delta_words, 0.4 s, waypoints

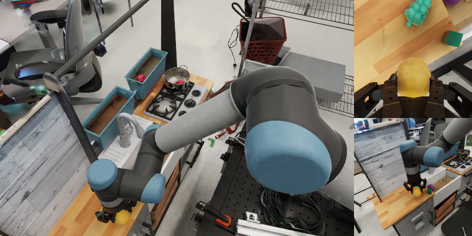R -185 886 319, 1 100 0, 84 -1 54, 42. Camera 975, 0 77 64, 100 0 0

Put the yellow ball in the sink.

R right 68 up 13 away 135 cw 2 close 40
